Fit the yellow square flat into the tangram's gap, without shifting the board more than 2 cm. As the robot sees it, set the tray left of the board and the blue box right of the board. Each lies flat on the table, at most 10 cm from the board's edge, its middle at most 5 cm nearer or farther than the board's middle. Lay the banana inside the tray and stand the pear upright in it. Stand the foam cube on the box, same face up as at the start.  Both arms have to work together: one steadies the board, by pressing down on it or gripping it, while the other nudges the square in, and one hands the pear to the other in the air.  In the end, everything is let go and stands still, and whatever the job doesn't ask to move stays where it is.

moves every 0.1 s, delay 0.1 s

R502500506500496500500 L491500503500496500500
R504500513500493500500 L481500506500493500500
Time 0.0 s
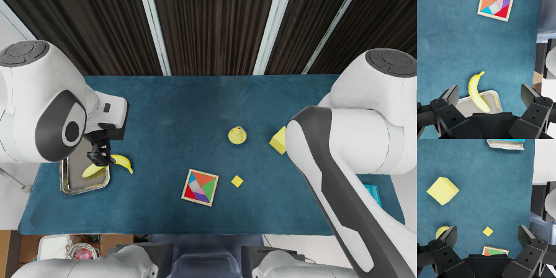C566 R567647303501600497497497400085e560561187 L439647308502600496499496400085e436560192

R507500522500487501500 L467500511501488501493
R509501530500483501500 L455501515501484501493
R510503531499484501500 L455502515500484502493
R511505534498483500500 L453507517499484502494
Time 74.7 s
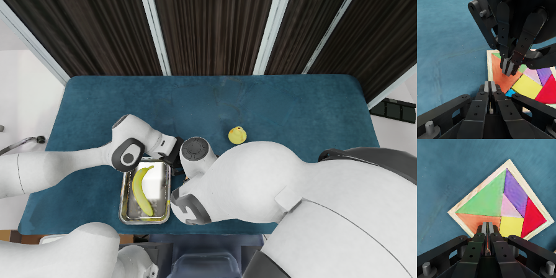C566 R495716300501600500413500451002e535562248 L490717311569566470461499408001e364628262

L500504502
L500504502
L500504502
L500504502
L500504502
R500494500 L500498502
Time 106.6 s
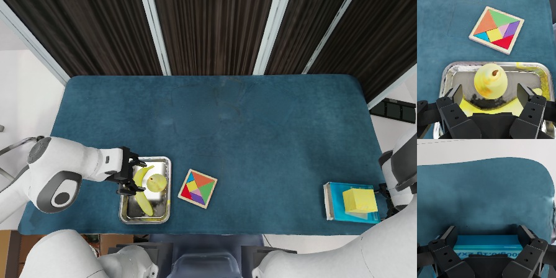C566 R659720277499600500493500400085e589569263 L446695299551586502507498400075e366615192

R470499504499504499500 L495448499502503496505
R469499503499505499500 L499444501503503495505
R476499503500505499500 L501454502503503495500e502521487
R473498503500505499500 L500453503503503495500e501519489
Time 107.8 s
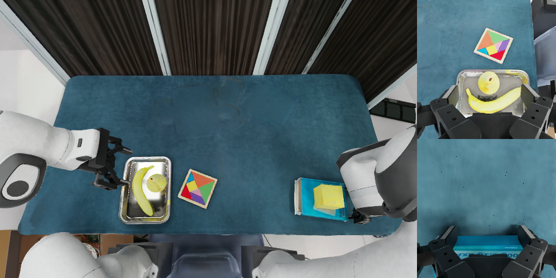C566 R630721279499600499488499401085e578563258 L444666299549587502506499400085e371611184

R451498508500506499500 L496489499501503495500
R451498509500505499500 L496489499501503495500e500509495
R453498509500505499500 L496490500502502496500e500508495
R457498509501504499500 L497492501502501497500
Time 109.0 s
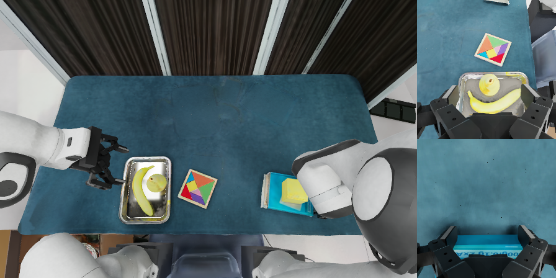C566 R602720283499600499484499401085e568559253 L442662299554584502504500400085e371614183

R487500505500503499500 L501502500
R487500505500503499500 L501502500
R488499505500503499500 L501502500
R491499504500503499500 L501502500
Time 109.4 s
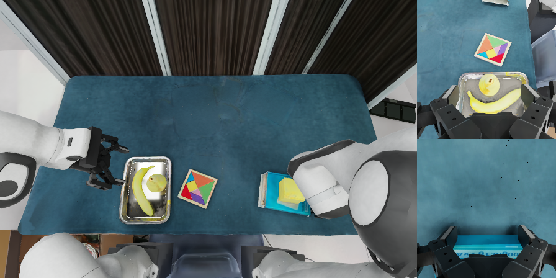C566 R599720284499600499484499401085e567559253 L443662299554584502504500400085e371614183

R493499504501503499500 Le502492501
R496499503501503499500 Le502492501
R497499503501503499500
R498499503 L499502501
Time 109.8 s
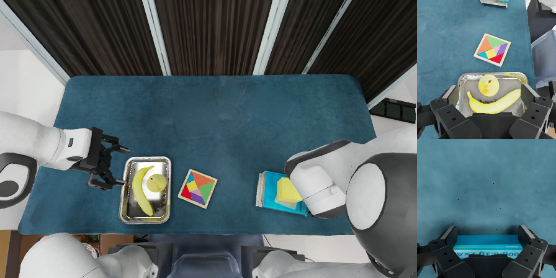C566 R598720284499600499483499402085e566559253 L443662298553585502504500400085e371614183

R500499502 L499502501
R500499502 L499502502
R499500502 L499502502
L499501502
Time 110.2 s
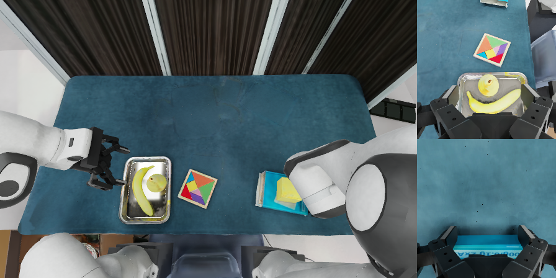C566 R598720284500600500482500402085e566559253 L443663298553585502504500400085e372613183

hold
hold
hold
hold
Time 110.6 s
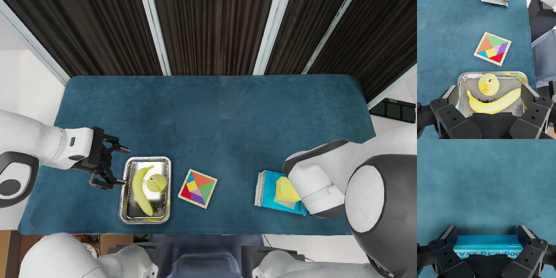C566 R597720285500600500481500402085e566559253 L443663299553585502504499400085e372611183

hold
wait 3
R494500501
R488500503
R478500504
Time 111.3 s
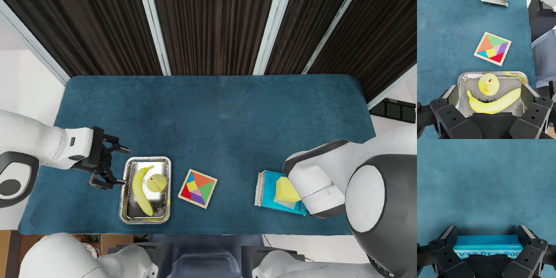C566 R597720285500600500481500402085e566559253 L443663299553585502504499400085e372611183

R469500505
R460500506
R455499506500500500500
R453499506
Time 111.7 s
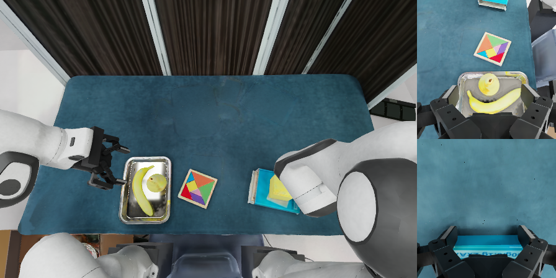C566 R589720287499600500480500402085e563559253 L443663299553585502504499400085e372611183

R453498506
R457498506
R461498505500500499500
R467498503
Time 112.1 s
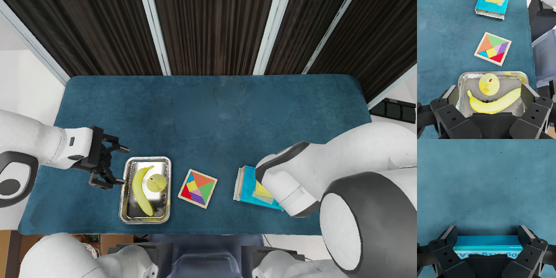C566 R576720290499600500479500402085e558559252 L443663299553585502504500400085e372611183

R472498502
R483498500
R492498499
R499498498
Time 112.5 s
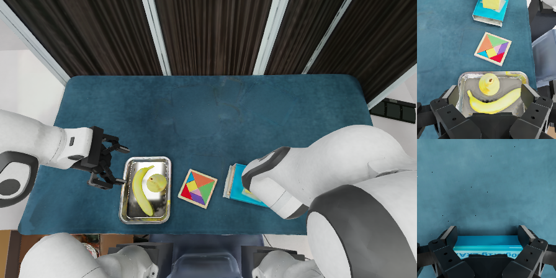C566 R568720291500600500478500402085e554558252 L443663299553585502504500400085e372611183

R501498498
R510497501
R518497505
R525490510
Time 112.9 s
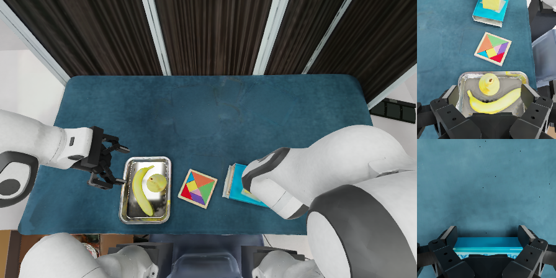C566 R569720291500600500479500402085e555558251 L443663299553585502504500400085e372611183

R527483513
R525470518
R523458521e569486431
R525445525500501503500e574489416
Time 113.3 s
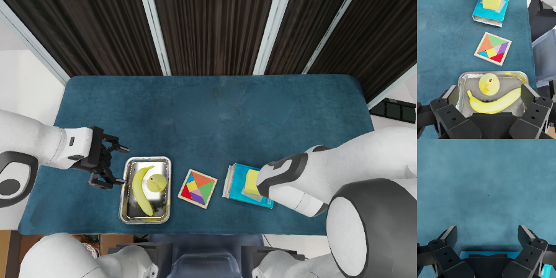C566 R578717296502600500480500402085e561557247 L443663299553585502504500400085e372611183

R533433531e572493408
R535440527e560497420
R542438529e549501426
R540443526
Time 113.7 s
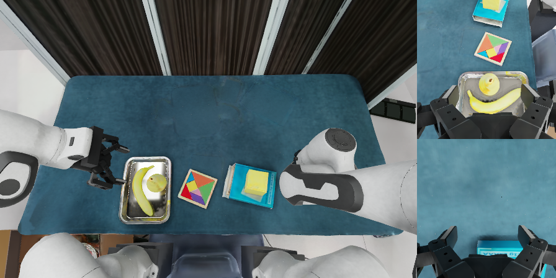C566 R582705303500600499480499402085e575554232 L443663299553585502504500400085e372611183

R529457519
R522469515
R516484507498498498500
R512493502497497498500
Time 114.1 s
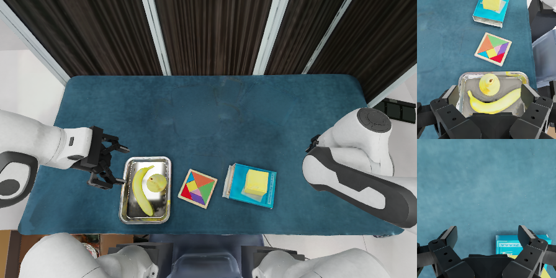C566 R589691310498600502477502403085e583556218 L443663299553585502504500400085e372612183

R509499498497497498500
R508500498497497498500
R508500498498497498500
R508500498498497498500
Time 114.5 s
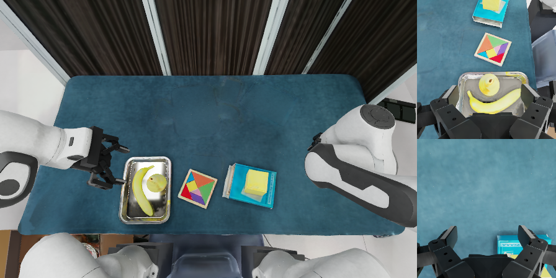C566 R590690310498600502477501403085e583556217 L443663299553585502504500400085e372612183

R507500499498497498500
R506500500
R505500500
R504501500
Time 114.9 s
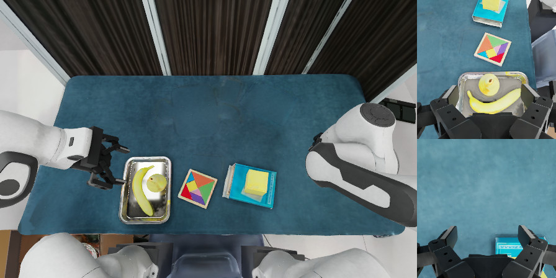C566 R591690310499600500479500402085e583556217 L443663299553585502504500400085e372612183

R502502500
R502502500
R501502500
R501502500
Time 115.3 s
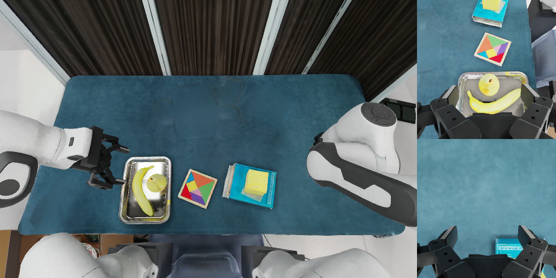C566 R592689310499600500479500402085e583556217 L443663299553585502504500400085e372612183

hold
hold
hold
hold
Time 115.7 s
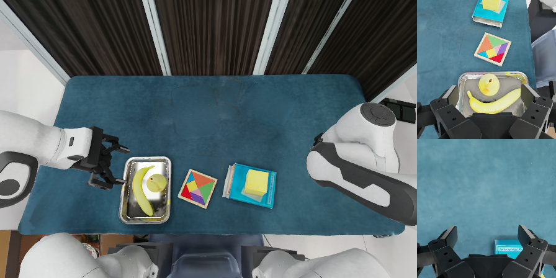C566 R592690309500600499479499402085e583556217 L443663299553585502504500400085e372612183

hold
R498500501
R498500501
R498500501
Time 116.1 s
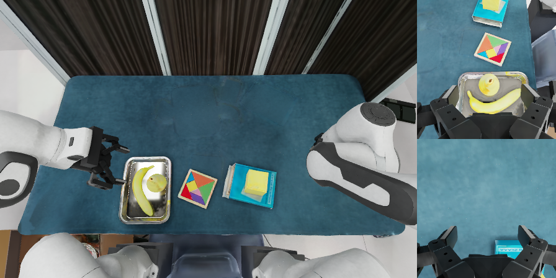C566 R592690309500600499479499402085e583556218 L443663299553585502504500400085e372612183

hold
hold
hold
hold
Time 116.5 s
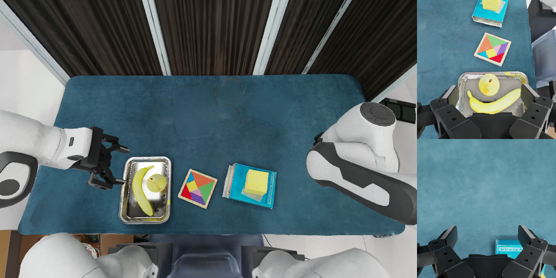C566 R592690310500600500480500402085e583556218 L443663299553585502504500400085e372612183

hold
hold
hold
hold
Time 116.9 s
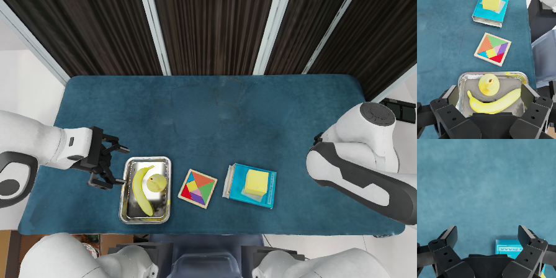C566 R592690310500600500480500402085e583556218 L443663299553585502504500400085e372612183

done
